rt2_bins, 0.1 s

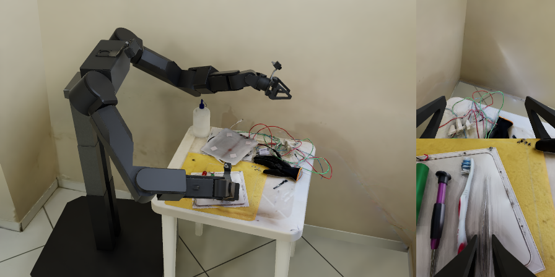R 483 -165 22, 14 65 -74, 99 -11 9, 18. L 693 167 303, 94 -9 -33, 0 -97 26, 99. Camera 550 -1547 1232, -9 82 -56, 99 11 0

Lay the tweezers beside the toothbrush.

0 128 128 133 129 127 128 192 128 128 128 128 128 128 2
